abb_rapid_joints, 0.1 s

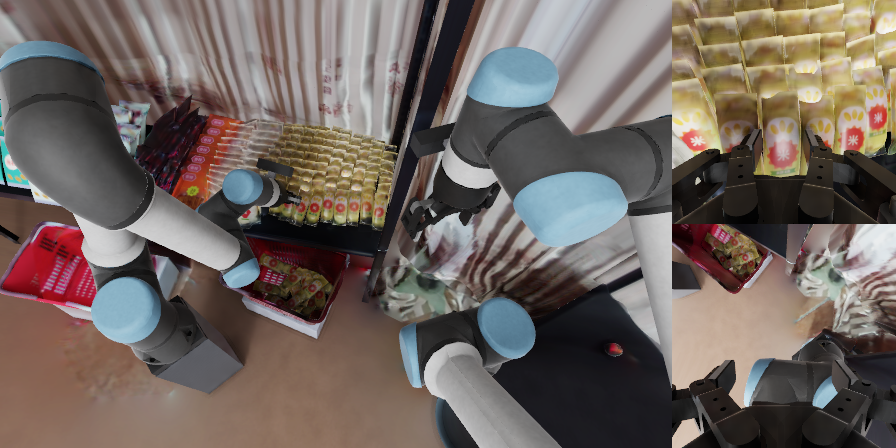R joints -226 -133 107 -62 -90 -5, 108 -204 876, -3 -1 -100, 37 -93 0, 85. L joints -192 -75 147 -190 -73 -38, 395 112 514, 48 -23 -85, -32 -94 7, 38. Camera -193 -31 1397, 50 0 -87, 4 -100 2
T_ROB_R: MoveAbsJ [-225.9,-133.0,106.5,-61.9,-90.2,-4.5], vmax, fine, tool0;
T_ROB_R: g_MoveTo 84.9;
T_ROB_L: MoveAbsJ [-191.7,-74.8,147.3,-190.3,-72.7,-37.8], vmax, fine, tool0;
T_ROB_L: g_MoveTo 38.2;

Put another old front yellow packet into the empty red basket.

T_ROB_L: MoveAbsJ [-191.3,-73.7,147.1,-191.2,-72.9,-37.5], vmax, fine, tool0;
T_ROB_L: g_MoveTo 38.3;
